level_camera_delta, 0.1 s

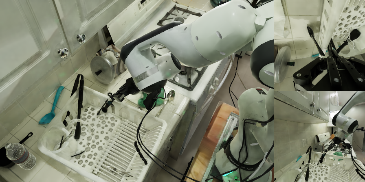R -101 784 542, -69 72 6, -35 -25 -90, 5. Camera 929, 0 81 59, 100 0 0

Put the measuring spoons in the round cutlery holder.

R502447497499501500495
